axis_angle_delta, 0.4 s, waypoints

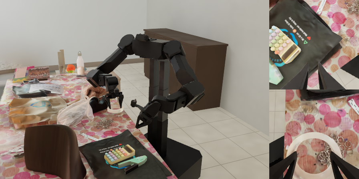R 516 46 110, 24 43 -87, 87 -49 0, 64. L 642 342 137, 28 -50 -82, -88 -48 0, 17. Base. Camera 1556 1133 778, -70 -62 -34, -67 75 0

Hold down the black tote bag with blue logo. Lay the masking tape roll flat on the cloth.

right position: 1.7 4.2 -2.0; gripper: 7.5
left position: 0.0 0.1 0.0; rotation: -0.30 0.63 0.72 0.2; gripper: 1.6
base: 0.0 0.0 0.0
